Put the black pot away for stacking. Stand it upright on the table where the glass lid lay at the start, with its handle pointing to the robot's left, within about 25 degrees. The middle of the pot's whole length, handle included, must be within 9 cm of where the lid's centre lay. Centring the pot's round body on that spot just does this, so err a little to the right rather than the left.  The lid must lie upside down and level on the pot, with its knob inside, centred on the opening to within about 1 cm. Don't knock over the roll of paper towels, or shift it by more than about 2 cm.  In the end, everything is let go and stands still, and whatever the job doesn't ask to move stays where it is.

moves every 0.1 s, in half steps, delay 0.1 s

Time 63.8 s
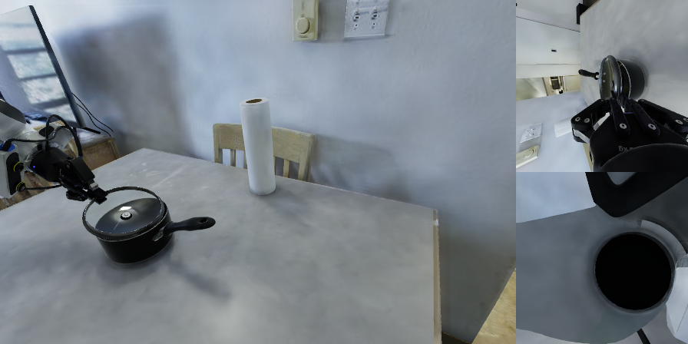C528 R401579379579554469449584517015e354462311

R522454491501504485490
R518460491500504487490
R512470491501504492490
R505482493
R502490494
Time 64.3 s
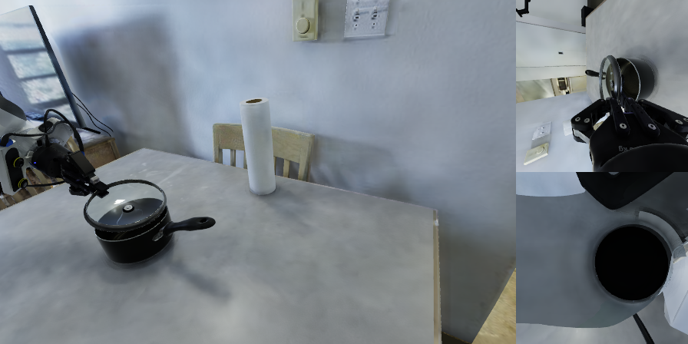C528 R404574379581549468455587518015e354462311

R499496496
R499500496
R499502496
R500502494
R500502494
R499502496
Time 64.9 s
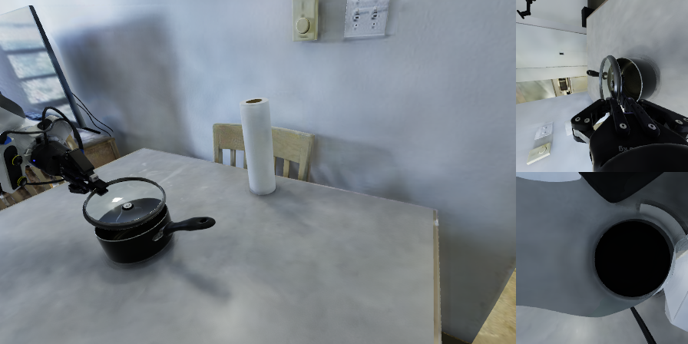C528 R404573379582548468456588519015e354461310

hold
hold
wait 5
R499508502498498499490
R499514502
R501530504496498492490
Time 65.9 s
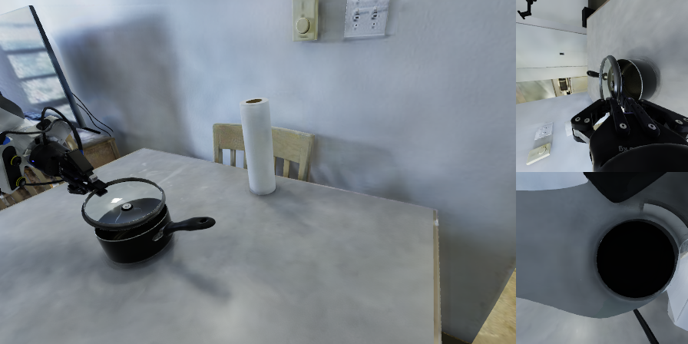C528 R404572378582548468456588518015e354461310

R500542506496500488490
R501552509495500485490
R503556510495500485490
R504544514496502488490
R505530517497502490490
